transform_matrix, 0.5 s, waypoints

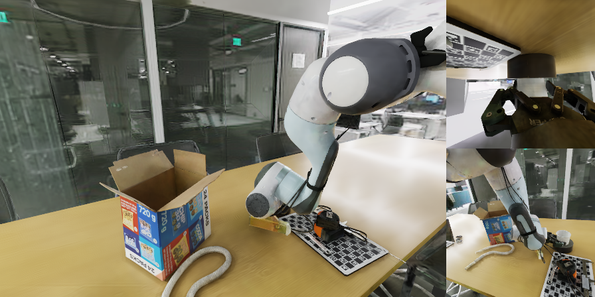R 725 -93 60, 62 -67 -41, 74 67 3, 78. Camera 58 430 526, 88 -38 -29, -40 -92 -2
matrix: -0.259 0.741 0.619 0.725 0.322 0.670 -0.668 -0.093 -0.910 0.026 -0.413 0.060; gripper: 0.078

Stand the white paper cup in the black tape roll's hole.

matrix: -0.247 0.748 0.616 0.721 0.311 0.664 -0.680 -0.093 -0.918 0.023 -0.397 0.064
